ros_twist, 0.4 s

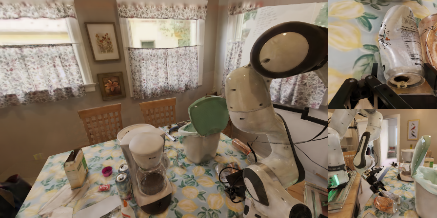R 330 -101 33, 59 -54 -61, -56 -81 18, 70. Camera 224 479 662, 64 -68 -36, -75 -66 -7

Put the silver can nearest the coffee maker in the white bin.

twist: {linear: {x: 0.001, y: 0.000, z: 0.000}, angular: {x: 0.00, y: 0.00, z: 0.00}}
gripper: {position: 0.070}
